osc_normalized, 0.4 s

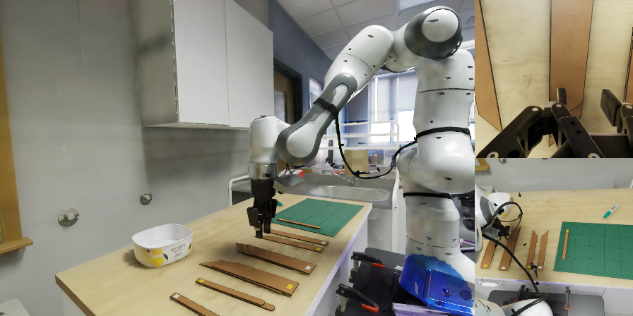R 405 207 84, 3 0 -100, 1 100 0, 39. Camera 49 797 362, 60 -80 -7, -80 -60 -4

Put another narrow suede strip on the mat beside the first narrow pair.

[-0.014, 0.371, 0.003, 0.000, 0.010, 0.028, 0.08]
